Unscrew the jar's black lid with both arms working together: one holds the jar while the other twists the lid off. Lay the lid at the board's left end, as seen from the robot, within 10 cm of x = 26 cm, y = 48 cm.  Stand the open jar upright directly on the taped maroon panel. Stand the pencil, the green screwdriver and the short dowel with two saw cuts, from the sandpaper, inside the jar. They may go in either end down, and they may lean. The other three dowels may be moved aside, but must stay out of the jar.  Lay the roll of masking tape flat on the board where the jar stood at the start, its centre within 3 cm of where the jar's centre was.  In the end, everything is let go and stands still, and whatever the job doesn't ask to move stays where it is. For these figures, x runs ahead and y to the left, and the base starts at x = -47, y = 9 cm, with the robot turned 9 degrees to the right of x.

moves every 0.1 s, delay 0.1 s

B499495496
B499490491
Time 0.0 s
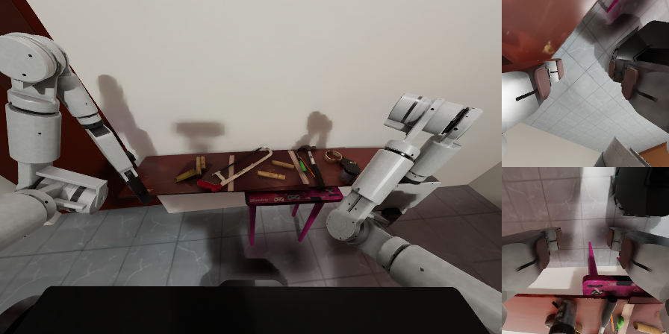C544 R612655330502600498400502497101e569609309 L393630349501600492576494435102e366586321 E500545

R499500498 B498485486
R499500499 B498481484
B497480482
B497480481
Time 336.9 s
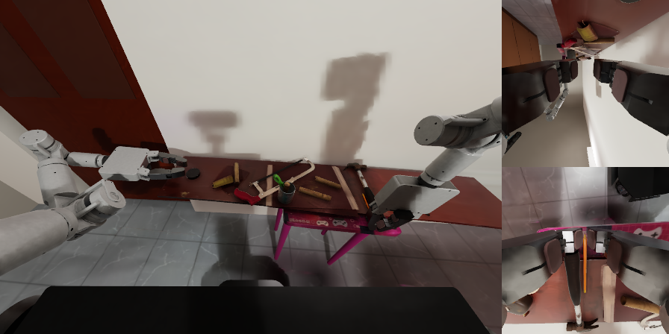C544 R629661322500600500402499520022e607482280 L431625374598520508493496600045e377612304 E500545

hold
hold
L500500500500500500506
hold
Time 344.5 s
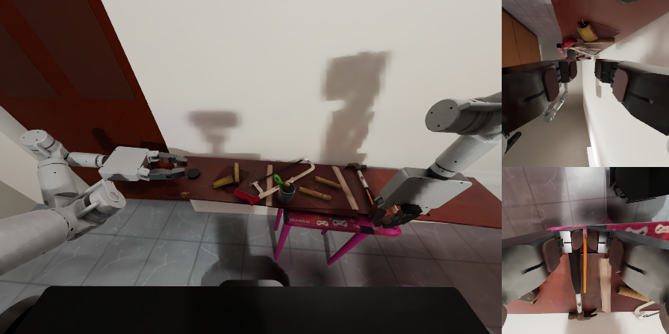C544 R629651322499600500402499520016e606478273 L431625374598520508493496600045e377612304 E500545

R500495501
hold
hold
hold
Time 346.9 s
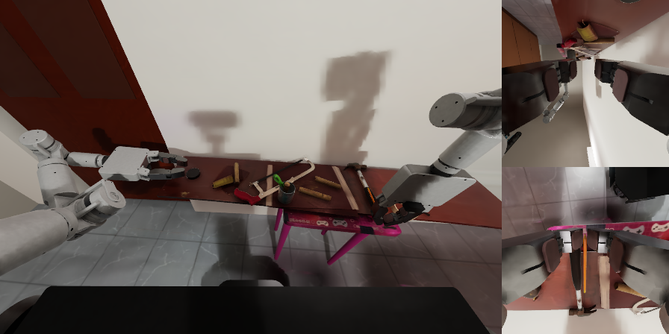C544 R629649322499600500402499520016e606477271 L431625374598520508493496600047e377612304 E500545

hold
hold
hold
hold
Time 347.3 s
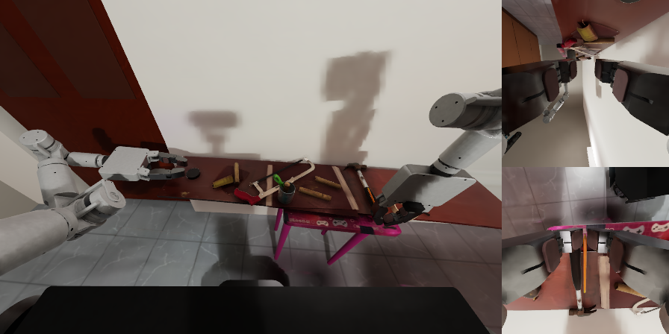C544 R629649322499600500402499520016e606477271 L431625374598520508493496600045e377612304 E500545

hold
hold
hold
hold
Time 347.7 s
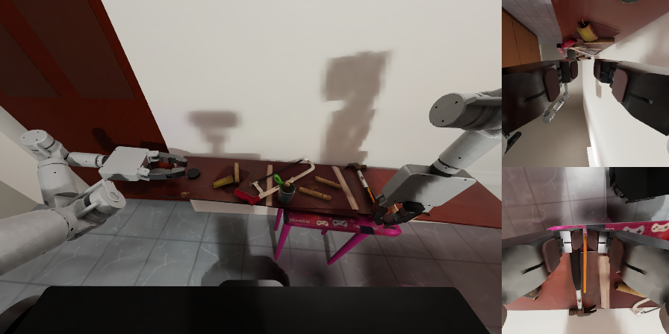C544 R629649322499600500402499520016e606477271 L431625374598520508493496600044e377612304 E500545

hold
hold
hold
L500500500500500500505
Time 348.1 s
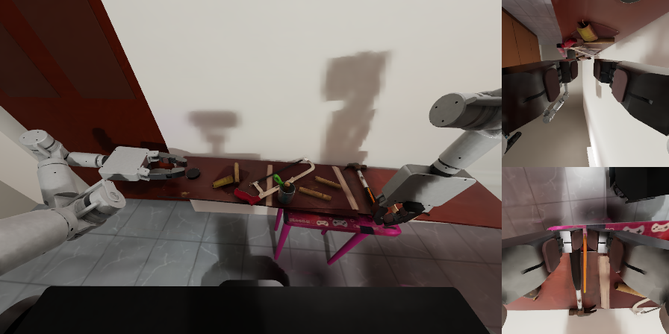C544 R629649322499600500402499520016e606477271 L431625374598520508493496600045e377612304 E500545

hold
hold
L500500500500500500506
hold
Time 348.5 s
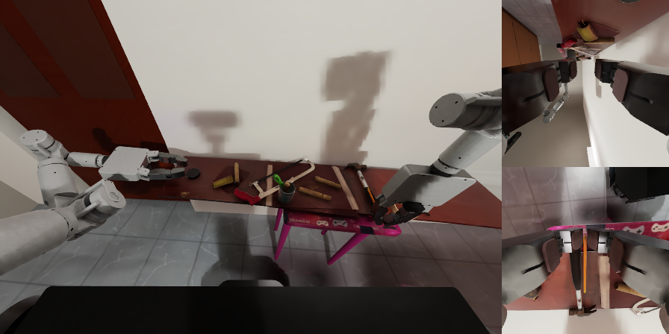C544 R629649322499600500402499520016e606477271 L431625374598520508493496600047e377612304 E500545

hold
L500500500500500500505
hold
hold
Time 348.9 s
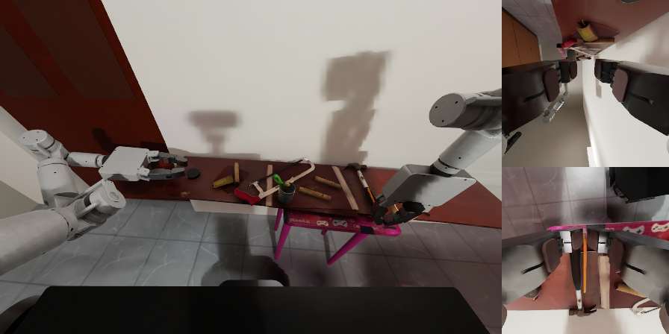C544 R629649322499600500402499520016e606477271 L431625374598520508493496600046e377612304 E500545

L500500500500500500505
hold
hold
L500500500500500500505
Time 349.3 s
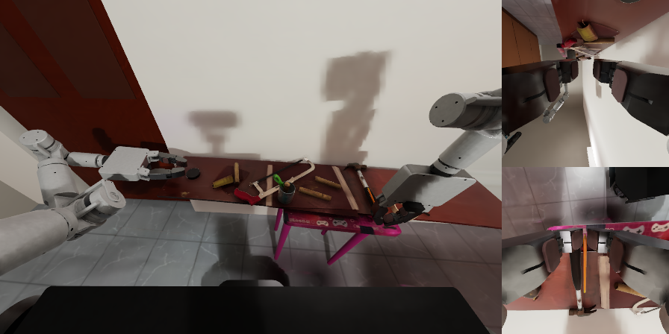C544 R629649322499600500402499520016e606477271 L431625374598520508493496600044e377612304 E500545

hold
hold
L500500500500500500505
hold
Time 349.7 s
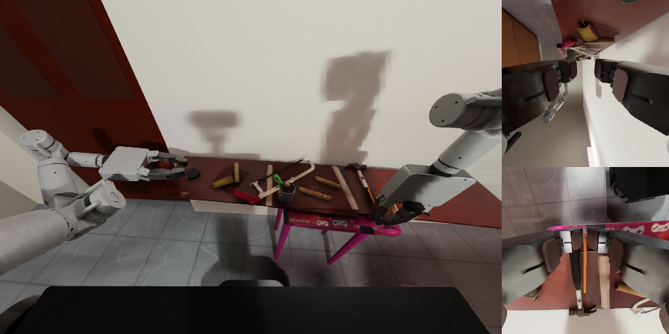C544 R629649322499600500402499520016e606477271 L431625374598520508493496600047e377612304 E500545

hold
L500500500500500500505
hold
hold
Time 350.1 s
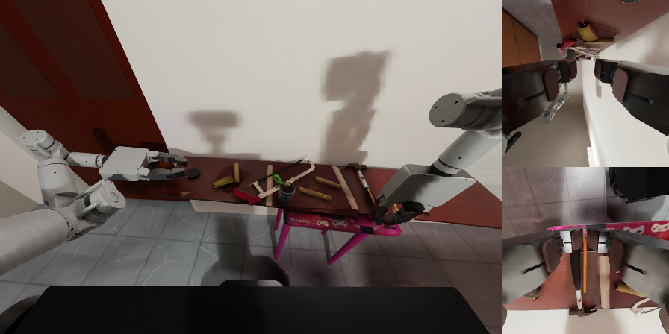C544 R629649322499600500402499520016e606477271 L431625374598520508493496600044e377612304 E500545

L500500500500500500505
hold
hold
hold
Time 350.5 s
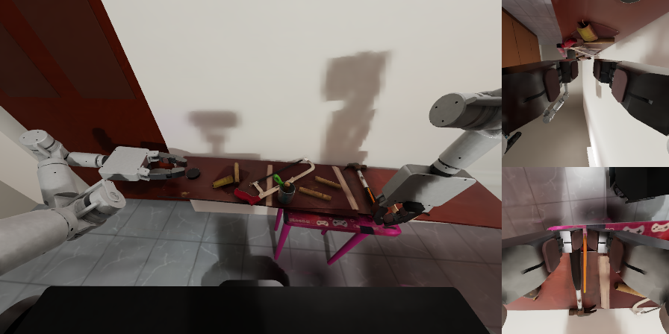C544 R629649322499600500402499520016e606477271 L431625374598520508493496600044e377612304 E500545

hold
hold
hold
hold
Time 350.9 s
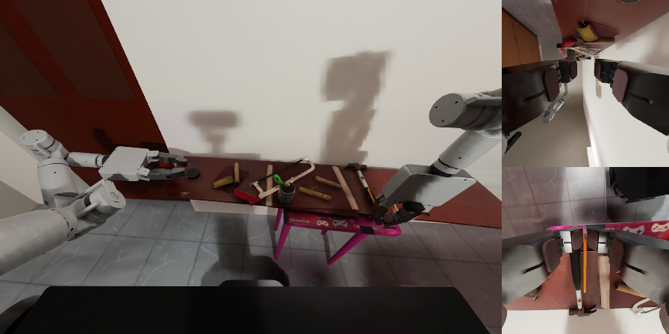C544 R629649322499600500402499520016e606477271 L431625374598520508493496600046e377612304 E500545

hold
hold
hold
hold
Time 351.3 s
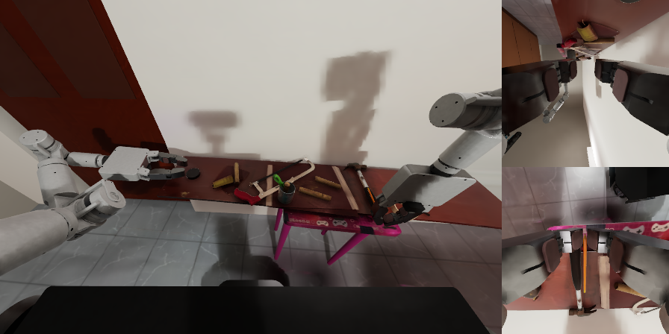C544 R629649322499600500402499520016e606477271 L431625374598520508493496600046e377612304 E500545

hold
L500500500500500500506
hold
hold
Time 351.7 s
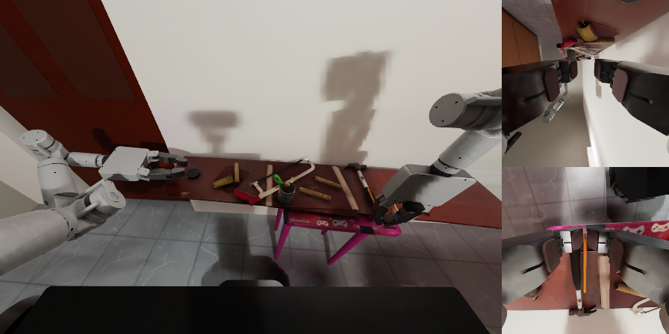C544 R629649322499600500402499520016e606477271 L431625374598520508493496600044e377612304 E500545

L500500500500500500505
hold
hold
L500500500500500500506
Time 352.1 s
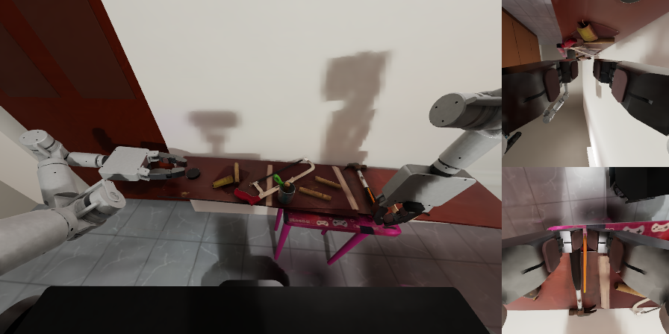C544 R629649322499600500402499520016e606477271 L431625374598520508493496600045e377612304 E500545

hold
hold
L500500500500500500505
hold
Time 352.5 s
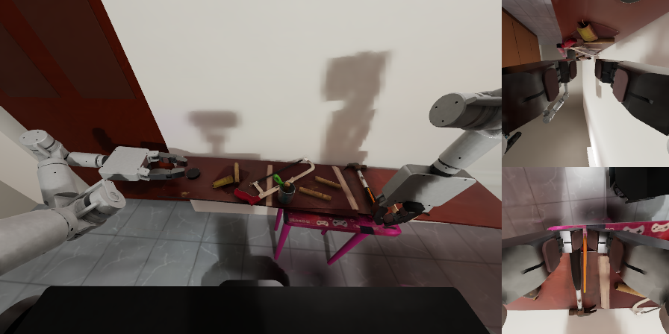C544 R629649322499600500402499520016e606477271 L431625374598520508493496600047e377612304 E500545

hold
R491498499499506505500e511500500 L500500500500500500505
R467490498498521517500e535499494
R437472504496536531500e563500485
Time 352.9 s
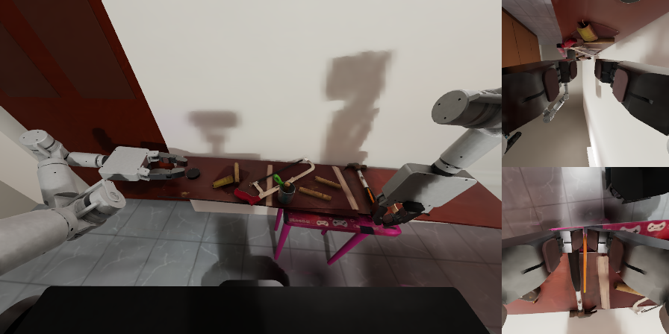C544 R625648322493600499404493527016e611478270 L431625374598520508493496600044e377612304 E500545

R418446518495542543500e580505476
R420421533495539548500e582513472
R441413537496531543500e570517473
R469436528498518529500e545514481
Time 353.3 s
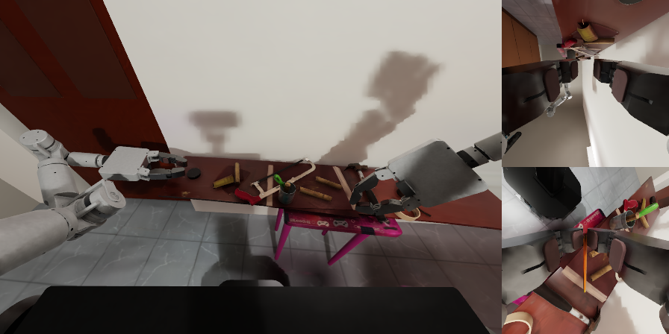C544 R593623330439578511452452573016e638480262 L431625374598520508493496600044e377612304 E500545

R491473512500506512500e519507493
R500495503
hold
hold
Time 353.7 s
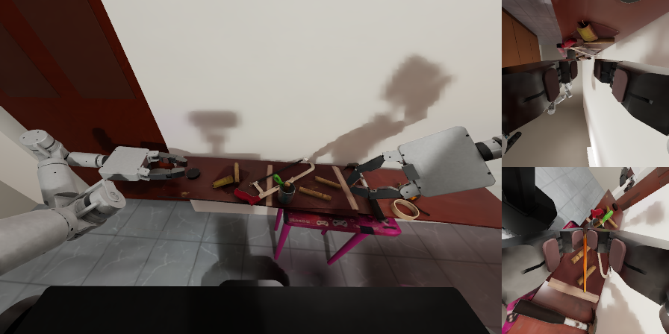C544 R588611335427566518469445578016e648483258 L431625374598520508493496600044e377612304 E500545

hold
hold
hold
hold
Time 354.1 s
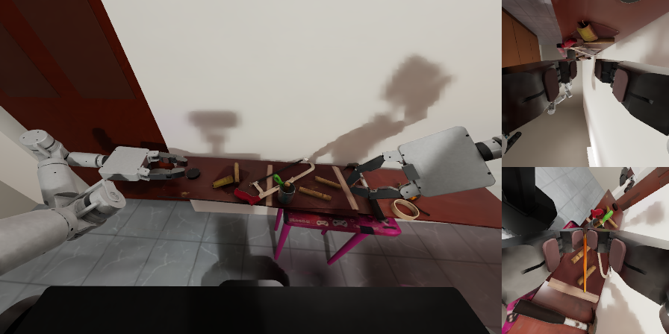C544 R588611335427566518469445578016e648483258 L431625374598520508493496600046e377612304 E500545

hold
L500500500500500500505
hold
hold
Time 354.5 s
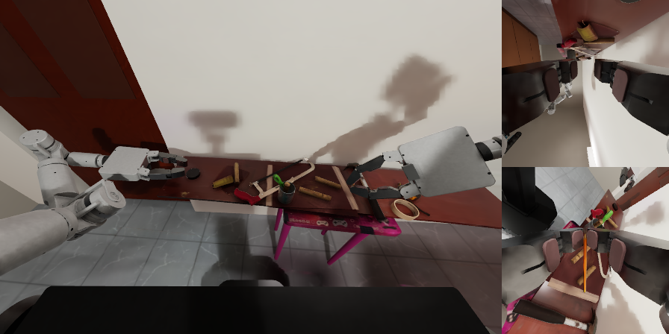C544 R588611335427566518469445578016e648483258 L431625374598520508493496600043e377612304 E500545

L500500500500500500507
hold
hold
R490499499497501503500e501502505 L500500500500500500506
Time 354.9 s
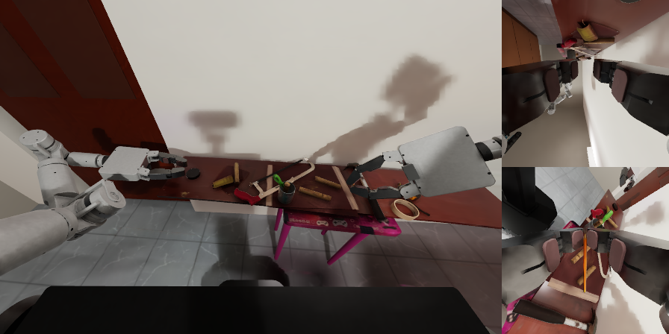C544 R588611335427566518469445578016e648483259 L431625374598520508493496600045e377612304 E500545

R463496499491504513500e507512520
R435488500484507524500e514525537
R423477505477511533500e519538548 L500500500500500500505
R428467516473514537500e522548550
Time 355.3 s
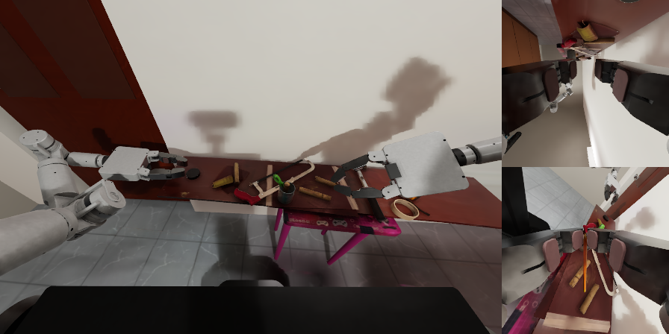C544 R569606336414548514489454588016e652490269 L431625374598520508493496600047e377612304 E500545

R445463529472515537500e523554546
R466465537475515534500e520553537 L500500500500500500505
R486474537480513527500e516544526
R497486525487508516500e510528514
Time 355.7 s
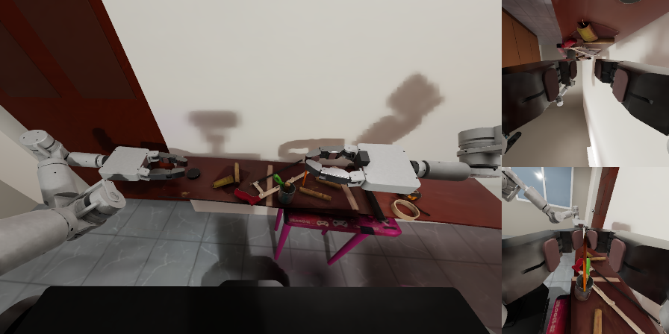C544 R548591348403507524523492597016e660509285 L431625374598520508493496600045e377612304 E500545

R500497510495503506500e504511505
hold
hold
hold
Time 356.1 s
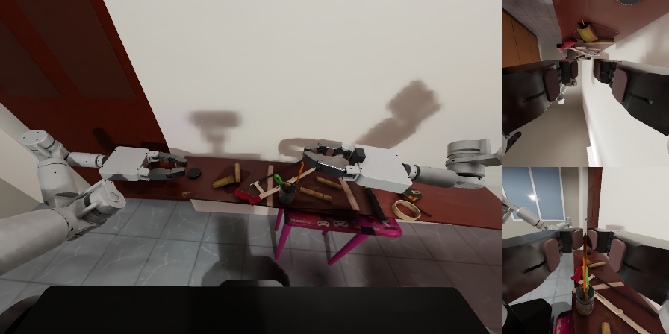C544 R548589353404499528528503596016e662515288 L431625374598520508493496600044e377612304 E500545

hold
hold
hold
hold
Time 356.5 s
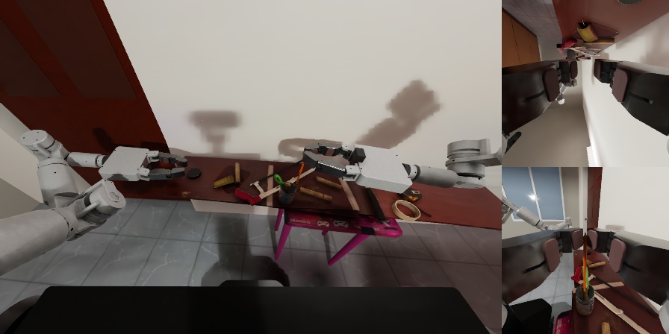C544 R548589353404499528528503596016e662515288 L431625374598520508493496600046e377612304 E500545

hold
hold
L500500500500500500505
hold
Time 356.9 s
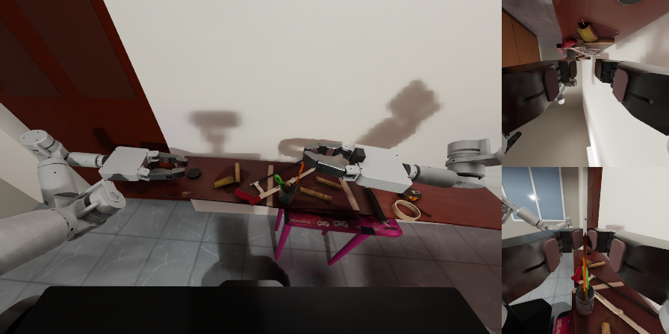C544 R548589353404499529528503596016e662515288 L431625374598520508493496600046e377612304 E500545

hold
L500500500500500500505
hold
hold
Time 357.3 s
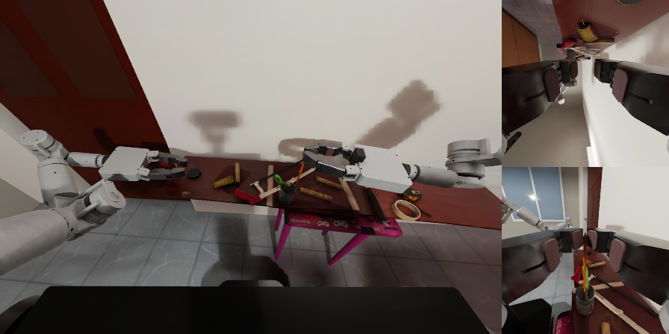C544 R548589353404499529528503596016e662515288 L431625374598520508493496600043e377612304 E500545

L500500500500500500505
hold
hold
L500500500500500500506
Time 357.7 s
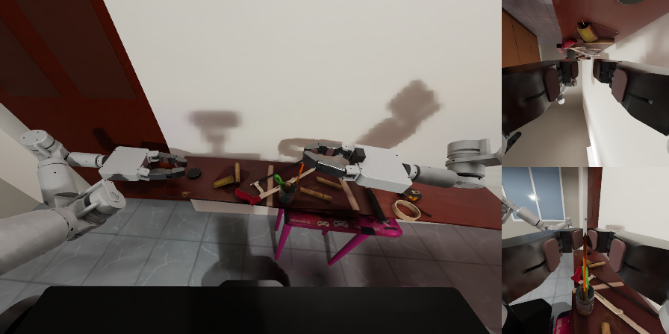C544 R548589353404499529528503596016e662515288 L431625374598520508493496600041e377612304 E500545

hold
hold
L500500500500500500505
hold
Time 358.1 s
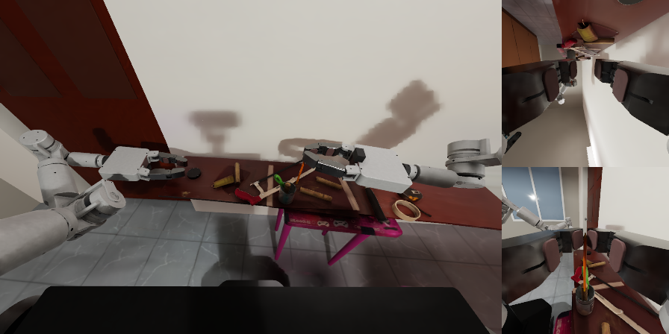C544 R548589353404499529528503596016e662515288 L431625374598520508493496600047e377612304 E500545

hold
hold
hold
hold
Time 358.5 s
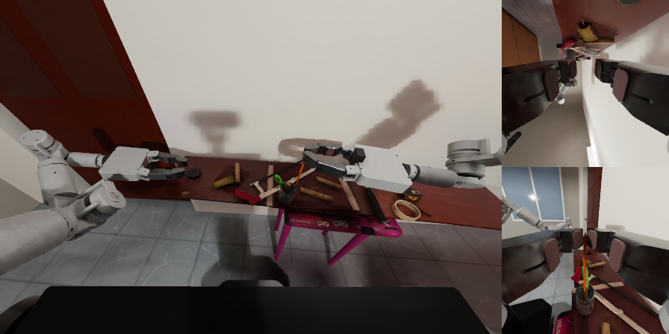C544 R548589353404499529528503596016e662515288 L431625374598520508493496600046e377612304 E500545

hold
hold
hold
hold
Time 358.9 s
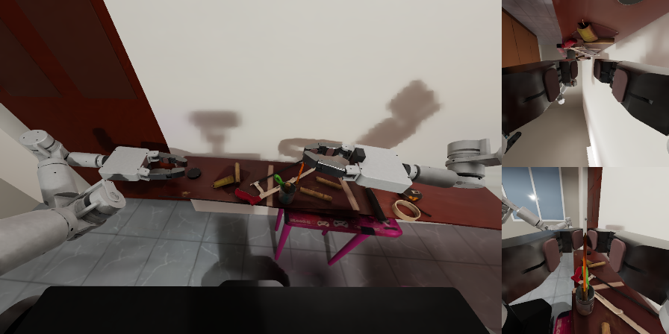C544 R548589353404499529528503596016e662515288 L431625374598520508493496600044e377612304 E500545

hold
hold
hold
L500500500500500500505
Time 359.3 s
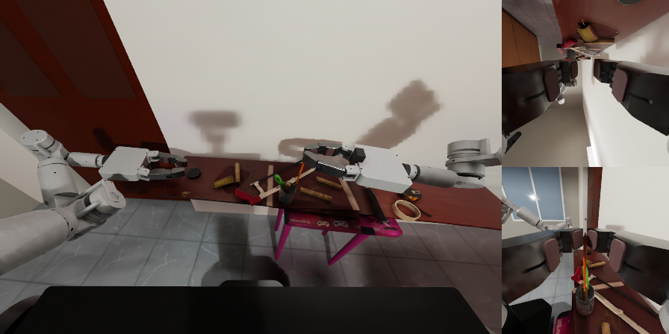C544 R548589353404499529528503596016e662515288 L431625374598520508493496600045e377612304 E500545

hold
hold
L500500500500500500505
hold
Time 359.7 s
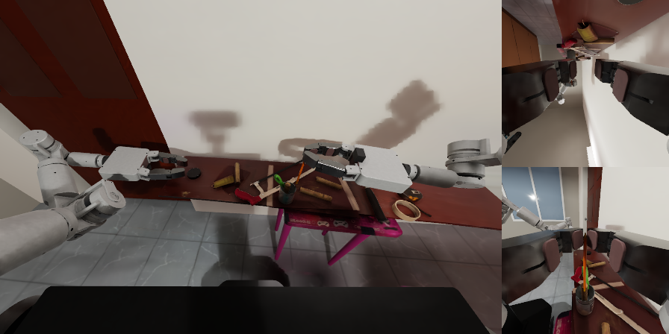C544 R548589353404499529528503596016e662515288 L431625374598520508493496600047e377612304 E500545

hold
L500500500500500500506
hold
hold
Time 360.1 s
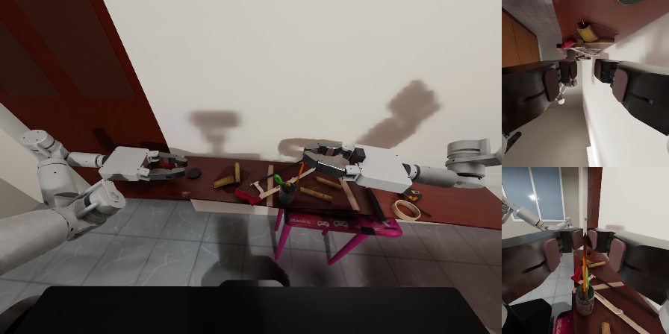C544 R548589353404499529528503596016e662515288 L431625374598520508493496600044e377612304 E500545

L500500500500500500505
hold
hold
L500500500500500500505
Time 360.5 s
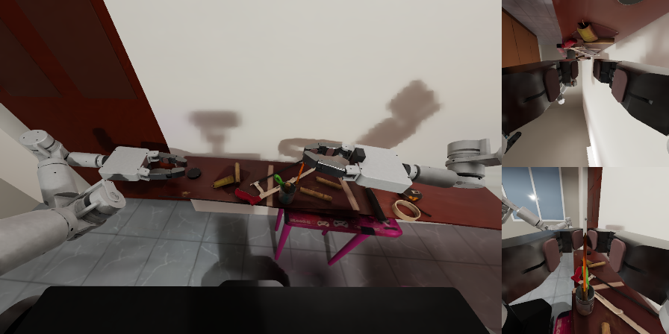C544 R548589353404499529528503596016e662515288 L431625374598520508493496600044e377612304 E500545

hold
hold
hold
hold
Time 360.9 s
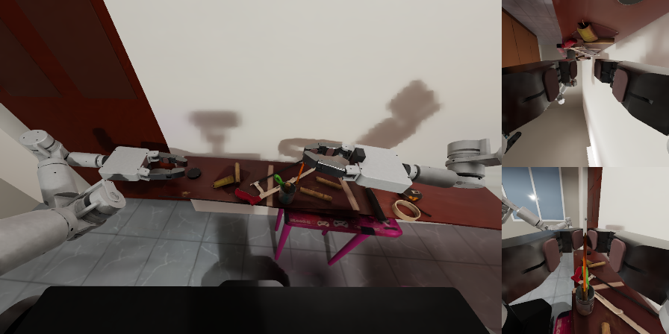C544 R548589353404499529528503596016e662515288 L431625374598520508493496600047e377612304 E500545

hold
hold
hold
hold
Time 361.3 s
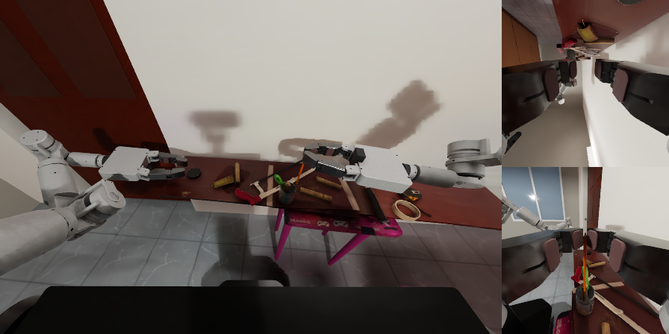C544 R548589353404499529528503596016e662515288 L431625374598520508493496600045e377612304 E500545

hold
hold
hold
hold
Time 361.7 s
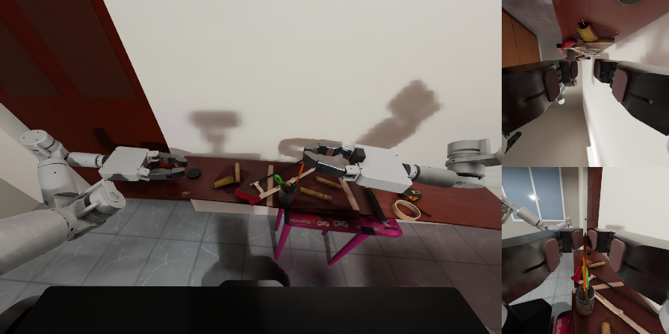C544 R548589353404499529528503596016e662515288 L431625374598520508493496600043e377612304 E500545

hold
hold
hold
L500500499500500500505
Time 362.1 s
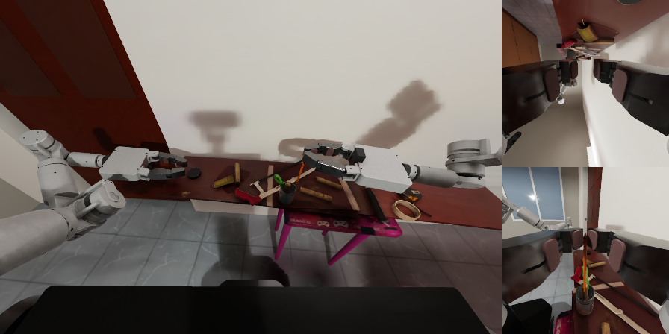C544 R548589353404499529528503596016e662515288 L431625374598520508493496600045e377612304 E500545

hold
hold
L500501500500500500505
hold
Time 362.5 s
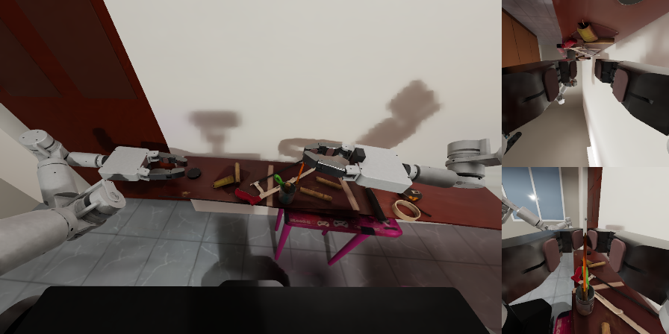C544 R548589353404499529528503596016e662515288 L431625374598520508493495600046e377612304 E500545

hold
L500500500500500500507
hold
hold
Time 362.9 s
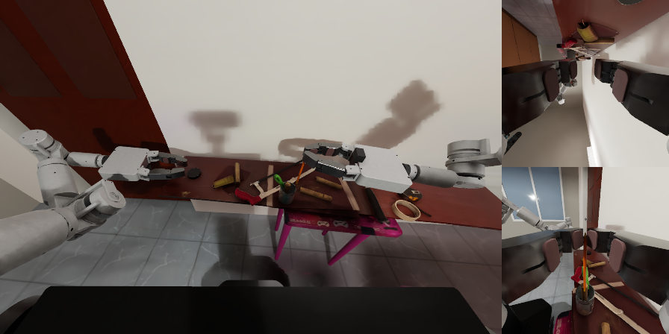C544 R548589353404499529528503596016e662515288 L431625374598520508493495600044e377612304 E500545

L500500500500500500505
hold
hold
L500500500500500500505
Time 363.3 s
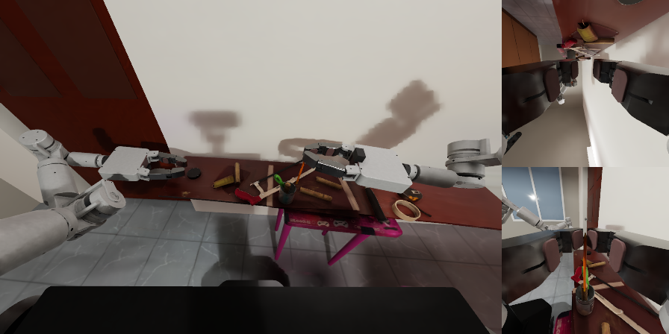C544 R548589353404499529528503596016e662515288 L431625374598520508493495600044e377612304 E500545

hold
hold
hold
hold
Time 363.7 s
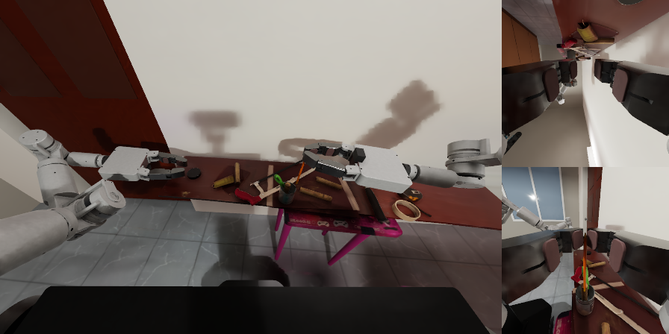C544 R548589353404499529528503596016e662515288 L431625374598520508493495600046e377612304 E500545

hold
hold
R495503501500501499500
R490505502501501498500
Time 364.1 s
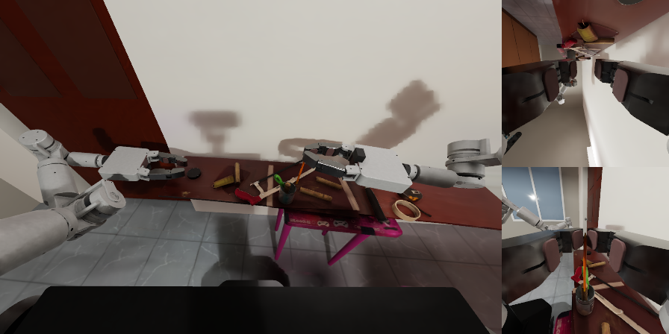C544 R548589353404499529528503596016e662515288 L431625374598520508493495600047e377612304 E500545

R490505502
R495507501
R499510500
R500512500
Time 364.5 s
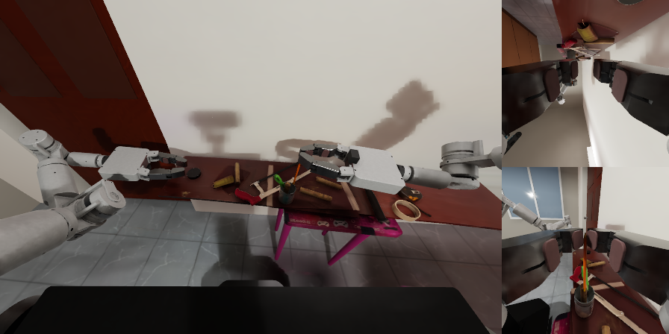C544 R545591354404500529529502596016e661516290 L431625374598520508493495600043e377612304 E500545

R500514500
R500515500
R500510500
R500510500 L500500500500500500505
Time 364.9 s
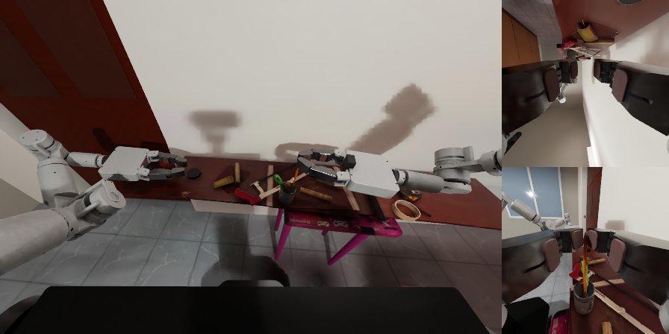C544 R545597354404500530530502596016e661521293 L431625374598520508493495600045e377612304 E500545

R500513500
R500515500
R500510500
R500510500
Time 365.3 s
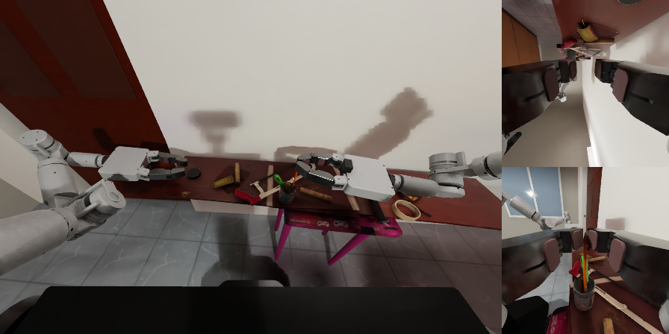C544 R545601354404500530530502596016e661524295 L431625374598520508493495600048e377612304 E500545

R501513499
R501515499 L500500500500500500505
R500511500
R500510500
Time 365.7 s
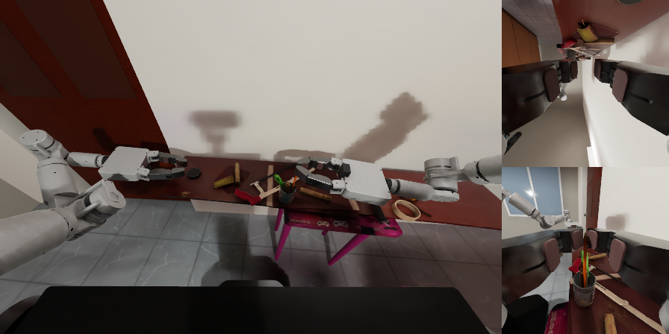C544 R545607354404500530530502596016e662529297 L431625374598520508493495600043e377612304 E500545

R500513500 L500500500500500500506
R500515500
R500510500
R500510500 L500500500500500500506
